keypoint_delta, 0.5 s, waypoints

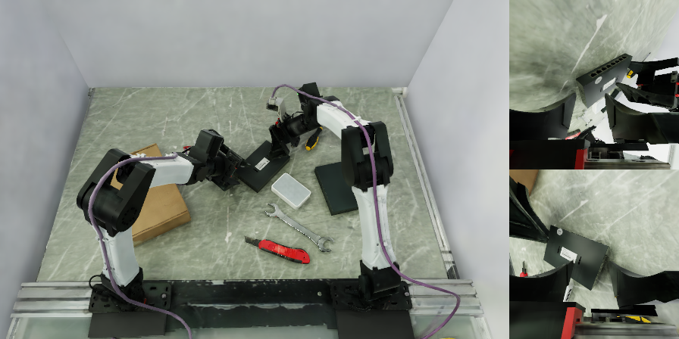R 72 925 640, -77 64 1, 32 38 87, 75. L -36 920 548, 42 77 49, 50 -64 58, 62. Camera 958, 1 85 52, 100 -1 0

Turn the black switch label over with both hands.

R488494487499500498502501507 L513490515502496505499503500
